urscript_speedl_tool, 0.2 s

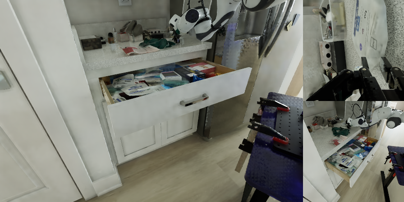R 160 159 1204, -16 40 90, 7 91 -40, 25. Camera 194, -3 51 86, 100 6 0

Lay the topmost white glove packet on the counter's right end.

speedl(in_tool([0.000, 0.013, -0.001, -0.05, -0.02, 0.01]), a=5)
rq_move(184)
